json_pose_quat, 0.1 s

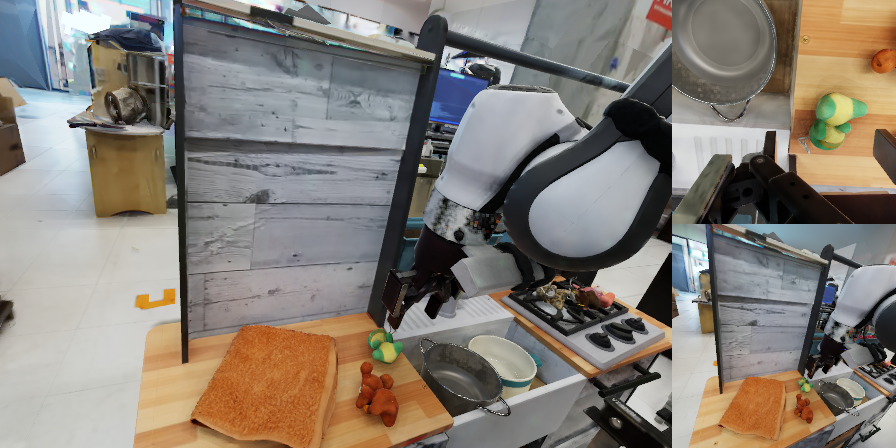R 590 174 203, 15 1 -99, -12 99 -1, 73. Camera 261 481 514, 84 -38 -38, -35 -92 15
{"arm": {"position": [0.590, 0.174, 0.203], "rotation": [0.073, -0.060, 0.995, -0.001], "gripper": 0.073}}

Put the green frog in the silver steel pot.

{"arm": {"position": [0.604, 0.177, 0.192], "rotation": [0.087, -0.064, 0.994, -0.003], "gripper": 0.074}}
